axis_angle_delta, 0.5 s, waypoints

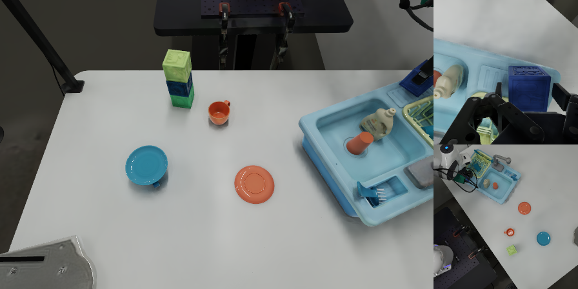R 419 365 139, 0 -2 -100, -56 83 -2, 77. Camera 813 -144 558, -46 1 -89, 3 100 0

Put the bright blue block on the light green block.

position: 0.0 0.1 -0.1; rotation: 0.92 0.06 0.38 1.2; gripper: 2.3
